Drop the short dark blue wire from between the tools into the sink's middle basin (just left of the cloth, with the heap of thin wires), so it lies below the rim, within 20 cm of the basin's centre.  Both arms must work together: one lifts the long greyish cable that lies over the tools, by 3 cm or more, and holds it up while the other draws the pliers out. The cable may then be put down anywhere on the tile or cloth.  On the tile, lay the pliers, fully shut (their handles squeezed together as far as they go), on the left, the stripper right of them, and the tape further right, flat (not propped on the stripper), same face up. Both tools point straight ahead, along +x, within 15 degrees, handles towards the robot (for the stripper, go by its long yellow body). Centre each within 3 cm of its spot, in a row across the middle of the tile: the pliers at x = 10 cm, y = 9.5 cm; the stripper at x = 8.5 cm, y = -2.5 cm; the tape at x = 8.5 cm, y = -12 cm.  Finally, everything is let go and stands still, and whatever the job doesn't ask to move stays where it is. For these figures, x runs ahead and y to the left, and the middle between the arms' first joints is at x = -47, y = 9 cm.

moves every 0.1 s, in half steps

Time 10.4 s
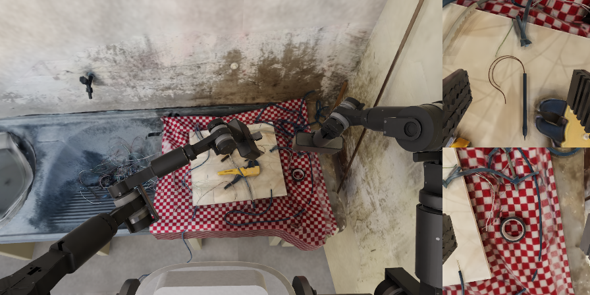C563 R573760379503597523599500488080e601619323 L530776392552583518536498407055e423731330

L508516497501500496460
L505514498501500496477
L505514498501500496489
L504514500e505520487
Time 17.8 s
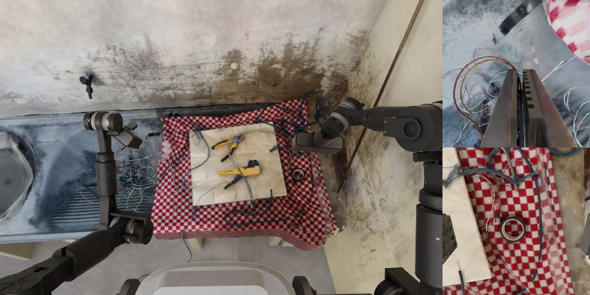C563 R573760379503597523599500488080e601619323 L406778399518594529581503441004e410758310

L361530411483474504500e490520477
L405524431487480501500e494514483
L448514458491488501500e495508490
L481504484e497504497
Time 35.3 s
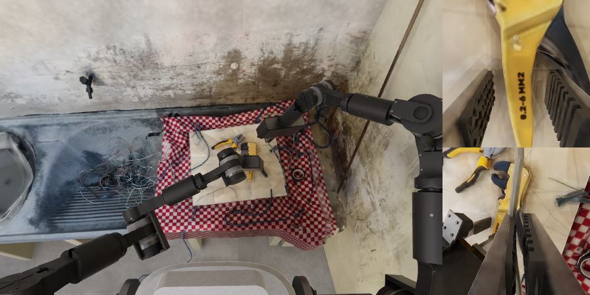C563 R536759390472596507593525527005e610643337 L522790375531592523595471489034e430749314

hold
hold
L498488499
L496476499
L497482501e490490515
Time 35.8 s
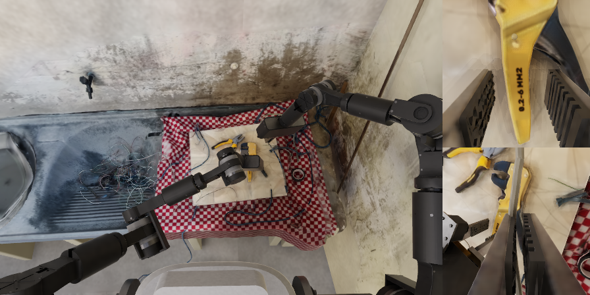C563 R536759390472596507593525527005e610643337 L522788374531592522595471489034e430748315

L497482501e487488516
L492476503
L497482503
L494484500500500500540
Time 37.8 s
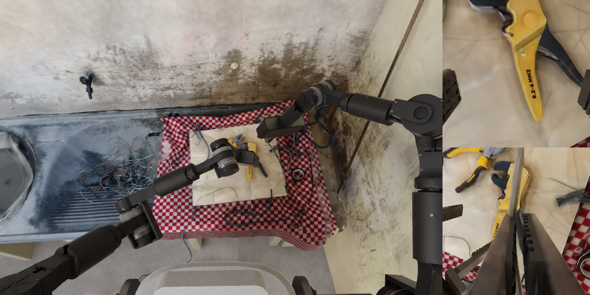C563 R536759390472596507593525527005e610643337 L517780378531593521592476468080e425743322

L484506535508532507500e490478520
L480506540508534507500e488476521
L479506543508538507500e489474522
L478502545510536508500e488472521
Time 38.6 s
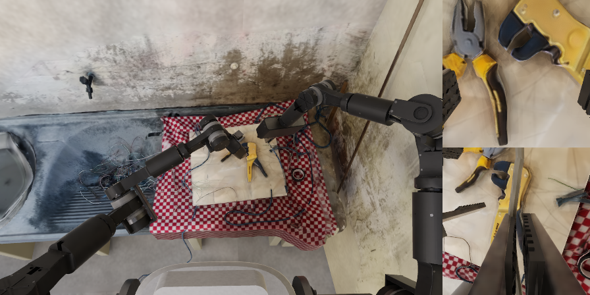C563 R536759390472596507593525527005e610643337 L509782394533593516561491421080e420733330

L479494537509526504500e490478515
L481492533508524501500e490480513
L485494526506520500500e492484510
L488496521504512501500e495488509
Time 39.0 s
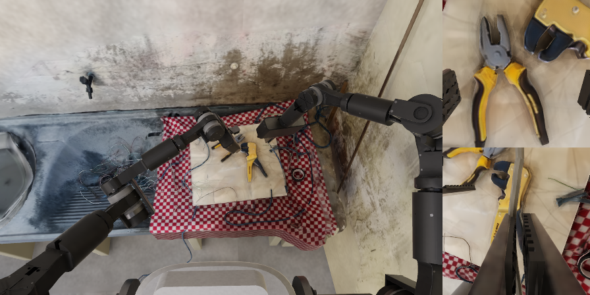C563 R536759390472596507593525527005e610643337 L506781400534593515547497412080e418729332

L493498512502506501500e496492505
L498498506e497498501
hold
hold
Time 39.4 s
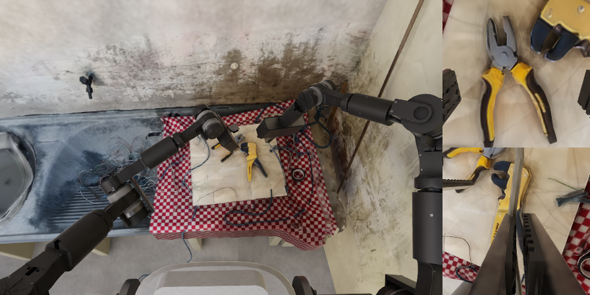C563 R536759390472596507593525527005e610643337 L505781401535593515546497411080e418728333

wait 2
L501512503
L500524504500504500500
L501516503
L501516503
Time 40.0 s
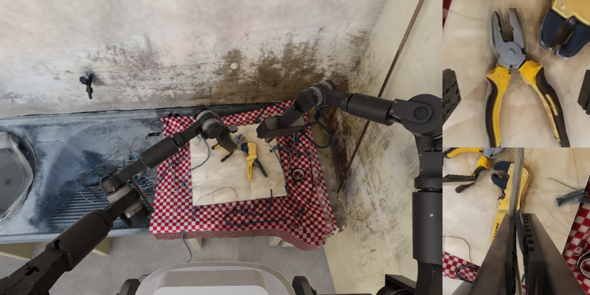C563 R536759390472596507593525527005e610643337 L505784403534593515544498410080e418728333

L501522503500502500500
L502516501
L500516500
L500518500
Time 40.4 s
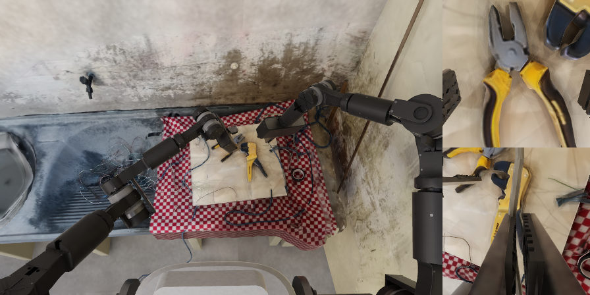C563 R536759390472596507593525527005e610643337 L505788403535593514544497410080e418729332

L500514500
L500514500
L501516498
L501514498
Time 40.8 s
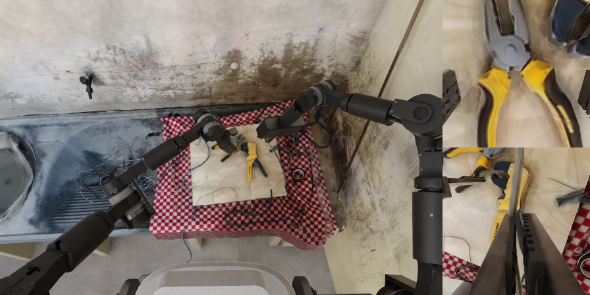C563 R536759390472596507593525527005e610643337 L505791403535593514544497410080e419730332

L501512498
L500512500
L500508500
L500504500500500500460
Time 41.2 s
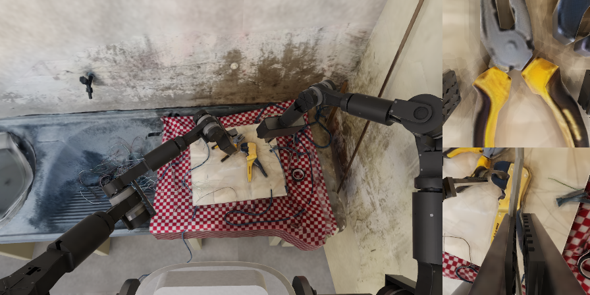C563 R536759390472596507593525527005e610643337 L505793403535593514544497410072e419730331

L500502500500500500460
L501500498500500500460
L503500499500500500460
L500500500500500500460
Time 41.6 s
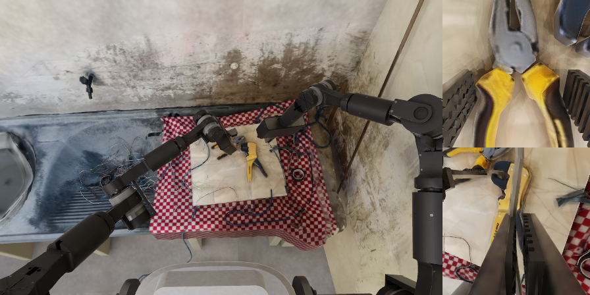C563 R536759390472596507593525527005e610643337 L505793403535593514544497410058e419731331

L500500500500500500460
L497490497
L495476496
L493472497
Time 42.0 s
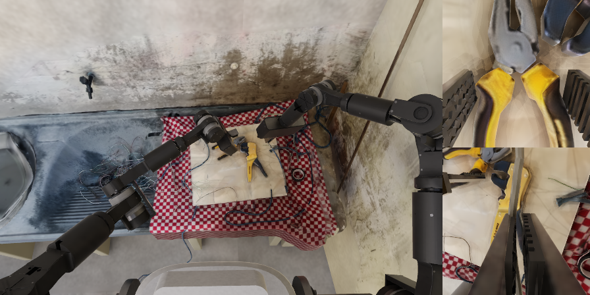C563 R536759390472596507593525527005e610643337 L505790401535593514543497410058e418731331

L493474497
L496484499
L499494502
hold
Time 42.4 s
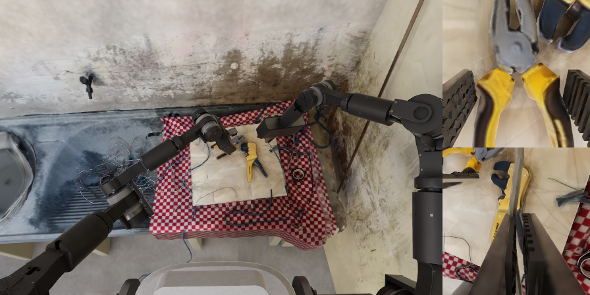C563 R536759390472596507593525527005e610643337 L504788401535593514543497410058e417731332

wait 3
L495500496500484500490
L489502489500470500490
L488504487498468499490
L489506485498466499490
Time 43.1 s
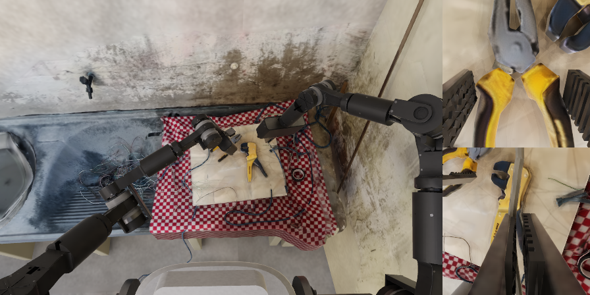C563 R536759390472596507593525527005e610643337 L502787400532593521562496422058e415735329

L491504486497466501490
L489506483497466501490
L491504486498466499490
L491504486498466499490
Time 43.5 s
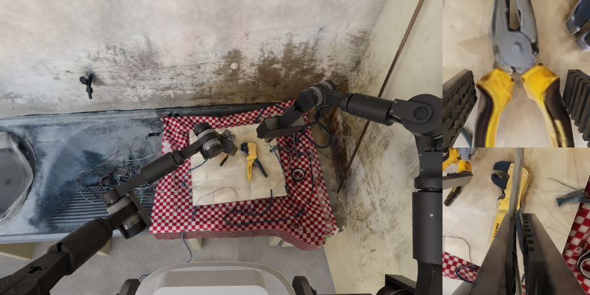C563 R536759390472596507593525527005e610643337 L499788398524593527581496442058e415740326

L491504484498466499490
L491502484498466499490
L493504484497466501490
L493502484497468501490
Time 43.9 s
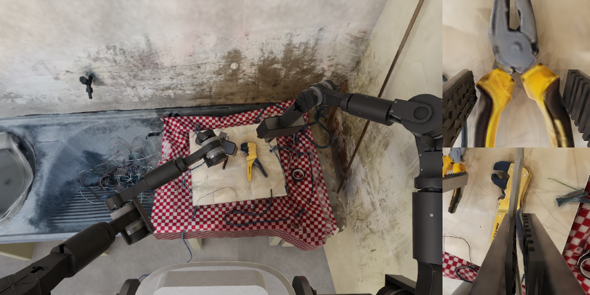C563 R536759390472596507593525527005e610643337 L496788395515594531594496466058e418744323

L493502484498466499490
L491502486498466499490
L493504484498466499490
L494506487498466499490
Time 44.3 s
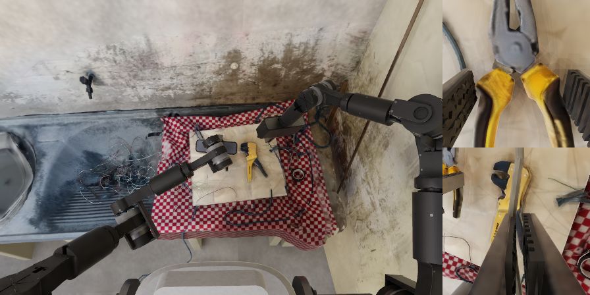C563 R536759390472596507593525527005e610643337 L494789392507594534600495493058e421746320

L500514489498480499490
L501522492500494500490
L500522496e491502501
L499520497e490500505
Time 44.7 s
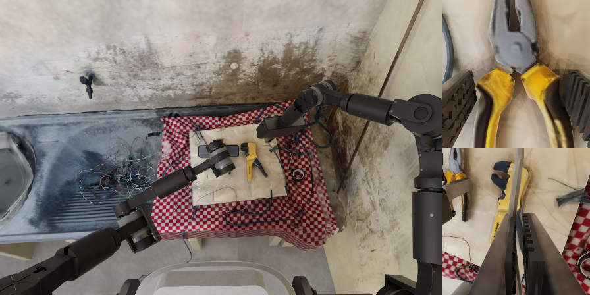C563 R536759390472596507593525527005e610643337 L495792390505594533600495498058e423748319

L497510501499500502514
L497502501500500500511
L499500502500500500507
hold
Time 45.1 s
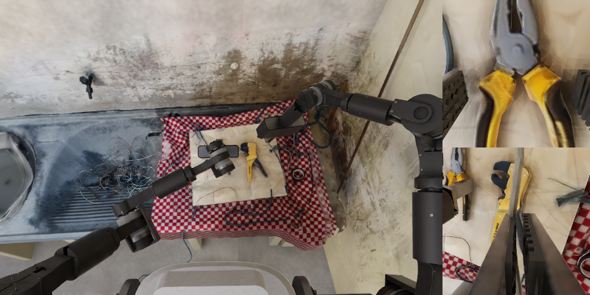C563 R536759390472596507593525527005e610643337 L494793391505594533600495499070e422747319

hold
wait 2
L501490498
L501478498
L500472500500500500511
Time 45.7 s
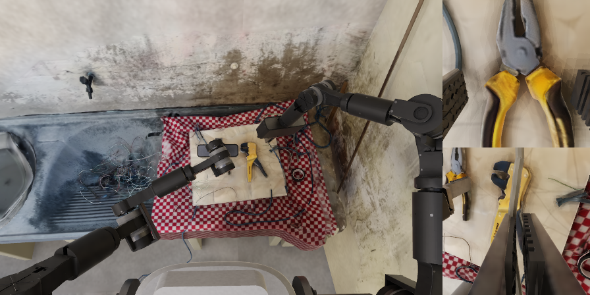C563 R536759390472596507593525527005e610643337 L493791391504594533600496499073e422747320

L500470500500500500511
L502472501
L503472499
L501472498
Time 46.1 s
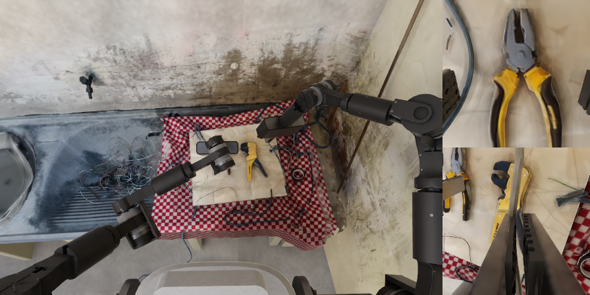C563 R536759390472596507593525527005e610643337 L493785391504594533600496499080e422745321

L501474498
L502486501
L502496501
hold
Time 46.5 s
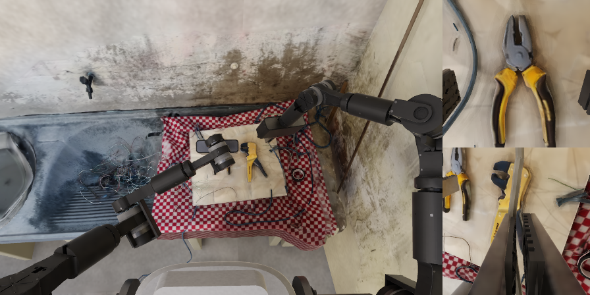C563 R536759390472596507593525527005e610643337 L493782390504594534600496499080e422744322

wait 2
L486494499e491504501
L441480498495504502500e468514500
L392464496492510503500e442522501
L354454495492510505500e421526499
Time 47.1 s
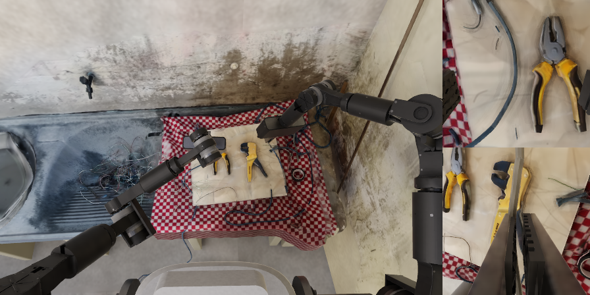C563 R536759390472596507593525527005e610643337 L478776389504596529600498494080e415747322

L345452489492510505500e420524497
L362454489495508502500e429520494
L407470491499506502500e451514494
L463490496e480506496
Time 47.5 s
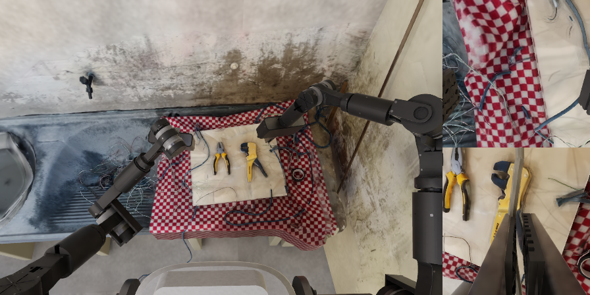C563 R537759390472596507593525527005e610643337 L454768387503597526599500488080e403750321

L492500499
hold
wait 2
R494508500499500497500e490506505
R476530495500500489500e465518512
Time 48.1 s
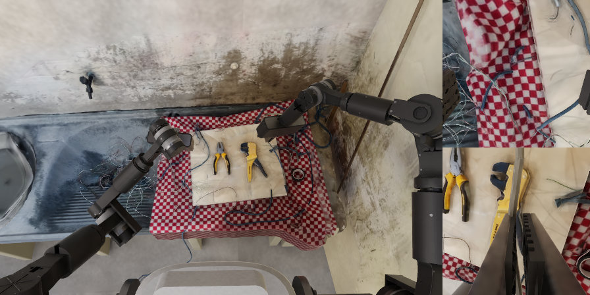C563 R536760391474596508594523526005e608644337 L454768387503596526599500488080e403750321

R457554490503498482500e438532521
R433574480505496481500e413546524
R420580480510498480500e401554522
R413576477512498481500e399558516
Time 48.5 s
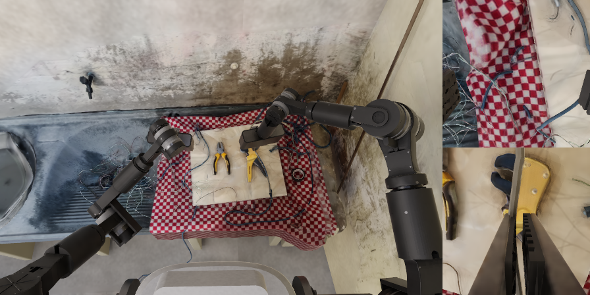C563 R526773389487598512596509527004e594652341 L454768387503596526599500488080e403750321

R407566474512498485500e404556510
R420550475510498491500e421546504
R447530482506498496500e451528500
R478512491e481512499
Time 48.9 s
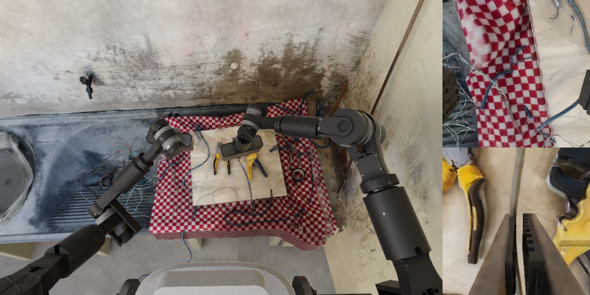C563 R510783385495598520596500528004e578661343 L454768387503596526599500488080e403750321

R493504497
hold
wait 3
R498512499500500500490
R498524499
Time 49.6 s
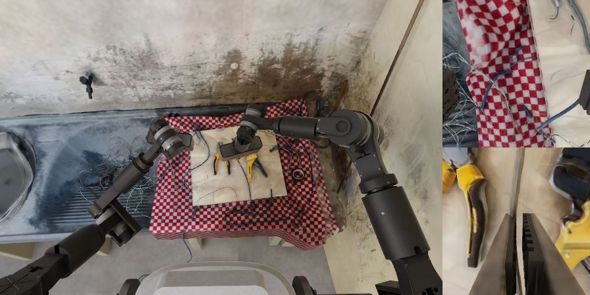C563 R510785385495598520596500528004e577663343 L454768387503596526599500488080e403750321

R500520500
R498520499
R496524499e510532508
R499518497e514532508
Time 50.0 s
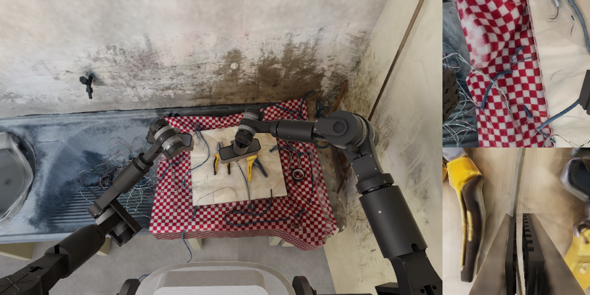C563 R509790385495598520596499529004e577667344 L454768387503596526599500488080e403750321

R497518497
R498518499
R500510500502500501514
R501504498500500500514
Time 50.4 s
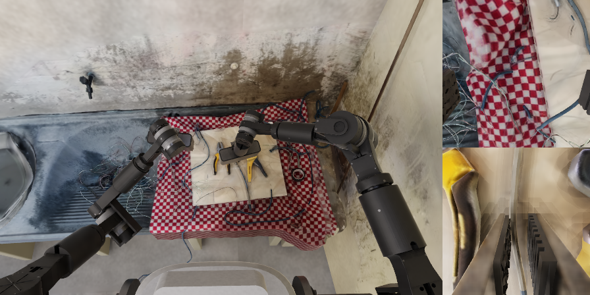C563 R510792385494598520596500528014e578670344 L454768387503596526599500488080e403750321

R500500500500500500506
hold
hold
hold
R500488500
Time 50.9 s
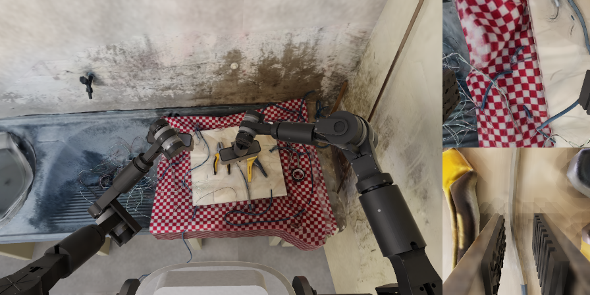C563 R510792385495598520596500528017e578670344 L454768387503596526599500488080e403750321

R500476500
R500480500e516500502
R501480503500500500540e518502503
R497474501499500502540
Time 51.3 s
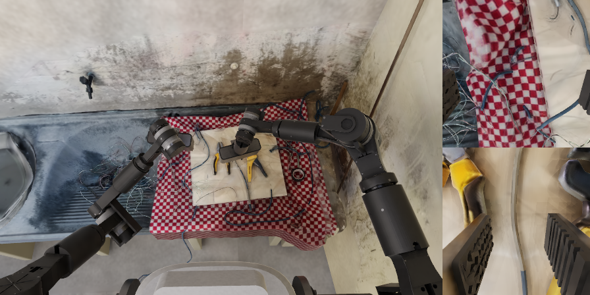C563 R509788385495598521596499528033e580669344 L454768387503596526599500488080e403750321

R500478500500500500540
R502478501500500500526
R504474501500500500511
R506478502e519498501
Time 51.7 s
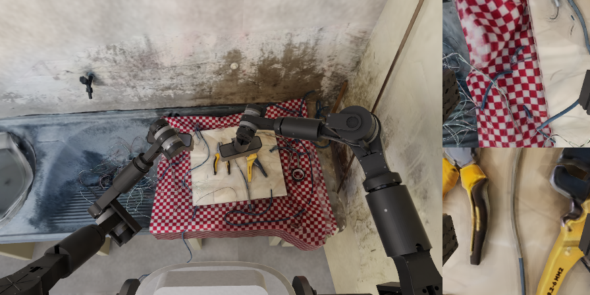C563 R510783385495598520596499528079e581666344 L454768387503596526599500488080e403750321

R506478502e521500502
R504474501
R502482501
R502492501
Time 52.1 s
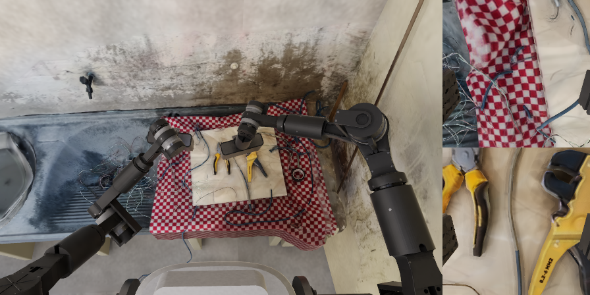C563 R511779385495598520596499528079e584665344 L454768387503596526599500488080e403750321

R500500500
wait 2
R504500500500498500500e504496500
R519504497498492499500e511488498
R538508491496484499500e522478498
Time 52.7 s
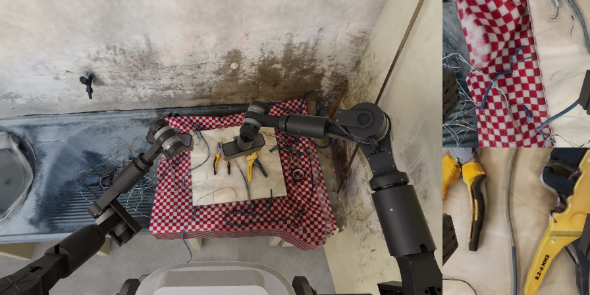C563 R513780384494598519594500533079e586663344 L454768387503596526599500488080e403750321

R559510487497478497500e532468495
R579510484497476497500e540458492
R595510483495474496500e545452490
R606508481495476496500e548450487
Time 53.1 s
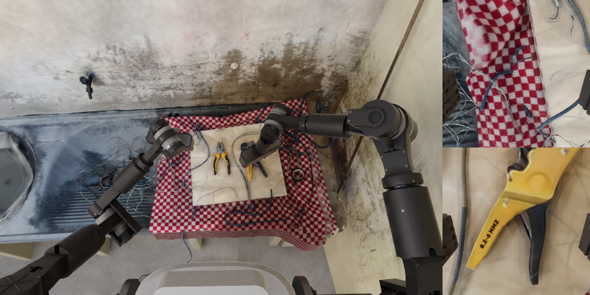C563 R529782379492599513586500551079e594654342 L454768387503596526599500488080e403750321

R618506479497478497500e550446483
R622502479497480497500e551444479
R619498480497484497500e547450478
R612496482498490499500e545452477
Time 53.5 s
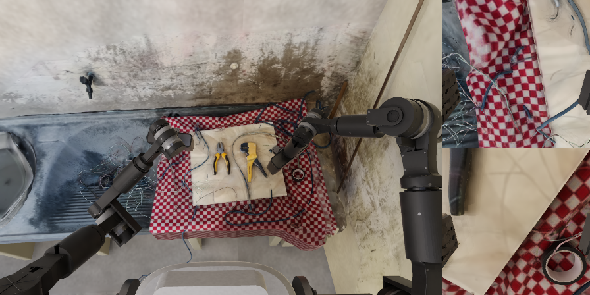C563 R553783374491599510577501564079e604644338 L454768387503596526599500488080e403750321

R603494484500494500500e539458477
R589492486503496499500e532464478
R566494489e524474483
R541496494e514486491
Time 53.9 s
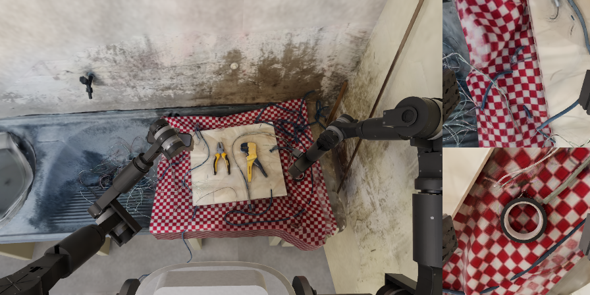C563 R569782371491599510575500566079e610637334 L454768387503596526599500488080e403750321

R515498500e506496496
R504500500
hold
hold
hold
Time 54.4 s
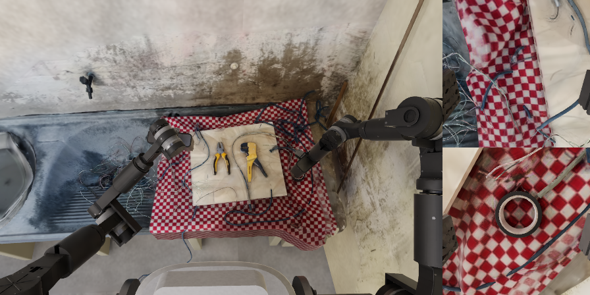C563 R570782371491599510576500566079e611637334 L454768387503596526599500488080e403750321

R500512500500498500488
R500524500500498500488
R500522500
R502522501
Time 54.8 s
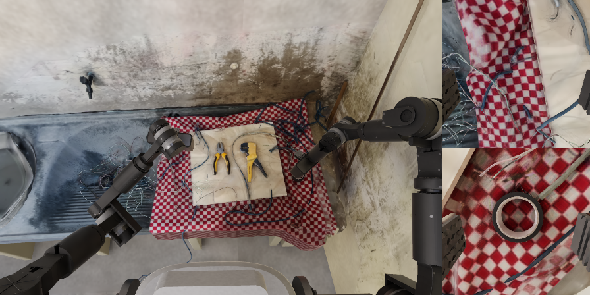C563 R570785372491599511575500566068e610639335 L454768387503596526599500488080e403750321

R502526501
R503522499
R501522498
R500526500
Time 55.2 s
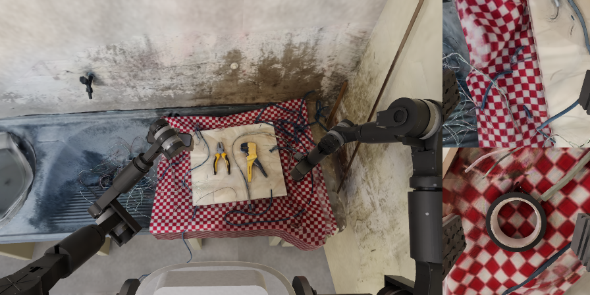C563 R570790372491599511575500566068e610643337 L454768387503596526599500488080e403750321

R501522498
R501522498
R500526500
R499520497
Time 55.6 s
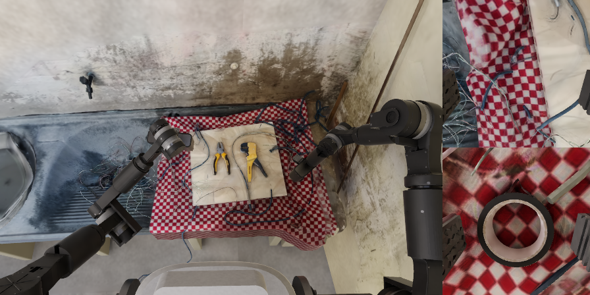C563 R570794372491599510575500566068e608646339 L454768387503596526599500488080e403750321

R499516497
R500518500
R503512499500500500460
R501504498500500500460
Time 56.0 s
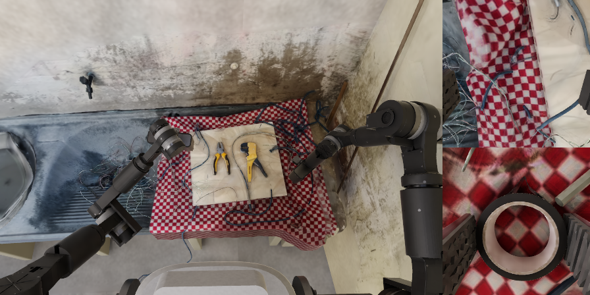C563 R570797372491599511575500566051e608648340 L454768387503596526599500488080e403750321

R500500500500500500460
R500500500500500500460
R500500500500500500460
R500500500500500500460
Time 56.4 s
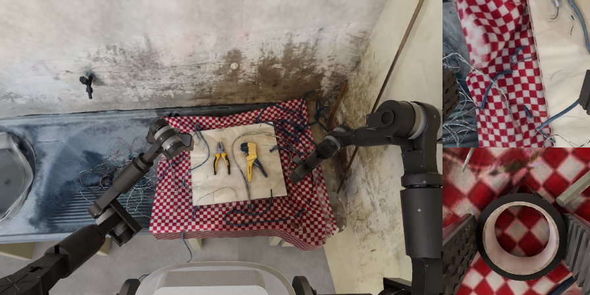C563 R570797372491599511575500566051e608648340 L454768387503596526599500488080e403750321

R500488500
R500476500
R499480502
R499480502
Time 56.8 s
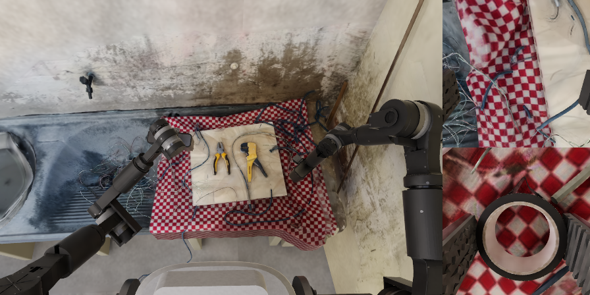C563 R570794372491599511575500566051e608646339 L454768387503596526599500488080e403750321

R500474500
R499478502
R499478502
R500472500
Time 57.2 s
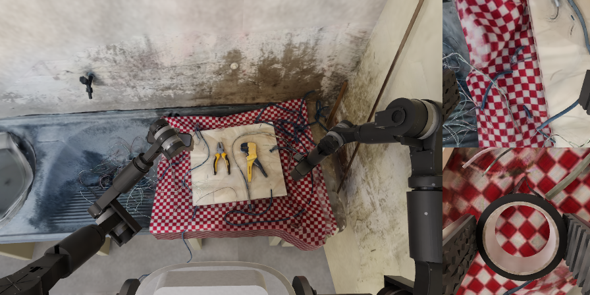C563 R570789371491599510575500566051e609642337 L454768387503596526599500488080e403750321

R501478503
R499478502
R499474502
R499480502
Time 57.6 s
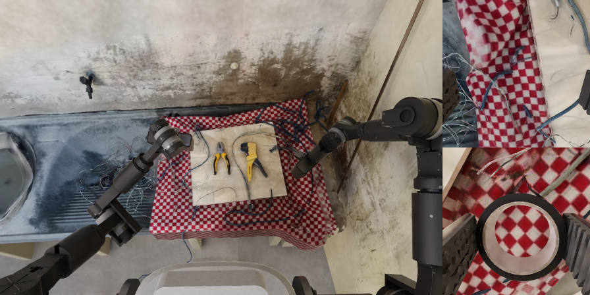C563 R570784372491599511575500566051e610639335 L454768387503596526599500488080e403750321

R499492502
hold
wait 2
R490500505500508500490
R479500511500518500490
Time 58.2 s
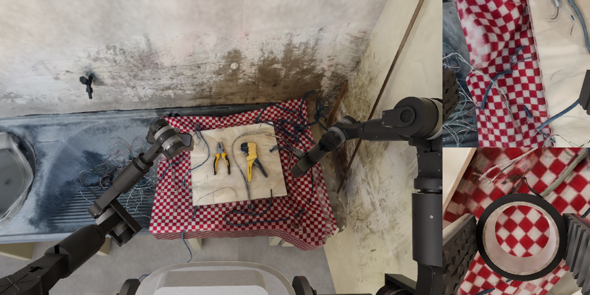C563 R569784372491599511578500562051e609638335 L454768387503596526599500488080e403750321

R479500511501516498490
R479500511501514498490
R476500512500516500490
R477500510500516500490
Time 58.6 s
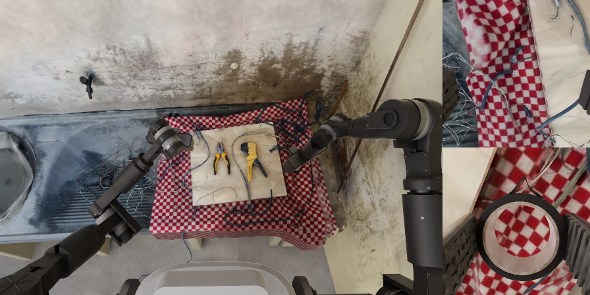C563 R564783375493599512586500552051e602638336 L454768387503596526599500488080e403750321

R476500512500516500490
R475500514500518500490
R478500513500516500490
R477500510501516498490
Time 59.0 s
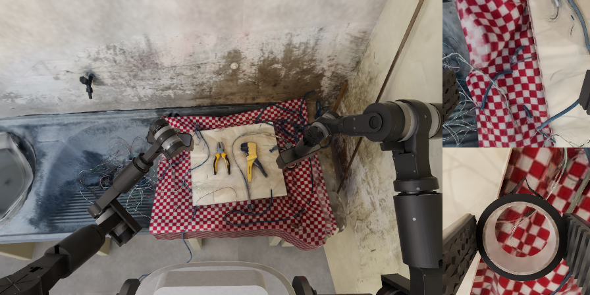C563 R559783378494599513592500540051e596638336 L454768387503596526599500488080e403750321

R476500512501518498490
R477500510500516500490e485510505
R476500512500516500490e492512505
R473500513499518502490
